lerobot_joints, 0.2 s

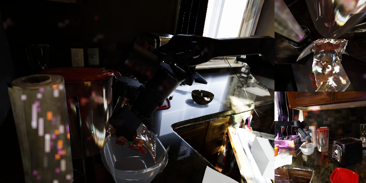R joints 35 136 131 -57 18 32, 498 280 138, 55 1 -84, -3 -100 -3, 51. Camera 357 598 374, 31 -88 -36, -94 -35 5
{"j1.pos": 34.6, "j2.pos": 135.8, "j3.pos": 131.4, "j4.pos": -56.9, "j5.pos": 17.6, "j6.pos": 32.2, "grip.pos": 59}

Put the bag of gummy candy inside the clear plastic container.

{"j1.pos": 34.5, "j2.pos": 135.6, "j3.pos": 128.6, "j4.pos": -54.9, "j5.pos": 17.4, "j6.pos": 31.8, "grip.pos": 41}
